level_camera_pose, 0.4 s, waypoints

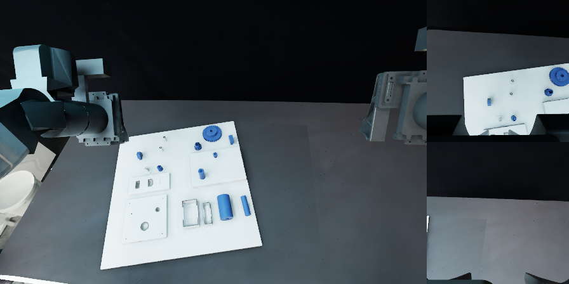R 280 328 232, 6 67 74, 100 0 -8, 73. L -250 379 280, 0 78 63, 100 1 -1, 26. Camera 561, -8 82 56, 100 9 0
R570582308506567574600500492073 L438595320500578563600501499026

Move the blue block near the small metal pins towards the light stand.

L431620329498591540600500504026
